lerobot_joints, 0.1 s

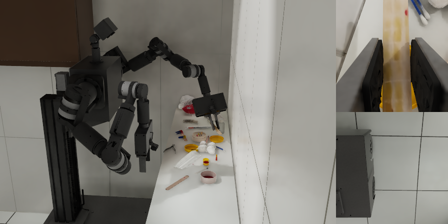R joints 157 -58 56 114 87 -136 -108, 292 -414 79, 1 0 -100, -1 -100 0, 86. L joints -31 103 -148 52 38 49 22, 577 10 73, 29 -48 -83, -94 -31 -16, 15. Camera 526 -1776 800, -10 93 -34, 99 10 0
{"right_j1.pos": 157.3, "right_j2.pos": -58.2, "right_j3.pos": 55.5, "right_j4.pos": 114.3, "right_j5.pos": 87.0, "right_j6.pos": -136.1, "right_j7.pos": -108.3, "right_grip.pos": 100, "left_j1.pos": -31.2, "left_j2.pos": 103.2, "left_j3.pos": -148.3, "left_j4.pos": 52.5, "left_j5.pos": 38.4, "left_j6.pos": 48.9, "left_j7.pos": 22.4, "left_grip.pos": 18}

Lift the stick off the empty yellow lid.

{"right_j1.pos": 157.3, "right_j2.pos": -58.2, "right_j3.pos": 55.5, "right_j4.pos": 114.3, "right_j5.pos": 87.0, "right_j6.pos": -136.1, "right_j7.pos": -108.3, "right_grip.pos": 100, "left_j1.pos": -31.5, "left_j2.pos": 103.1, "left_j3.pos": -148.6, "left_j4.pos": 52.2, "left_j5.pos": 38.1, "left_j6.pos": 49.4, "left_j7.pos": 22.5, "left_grip.pos": 12}
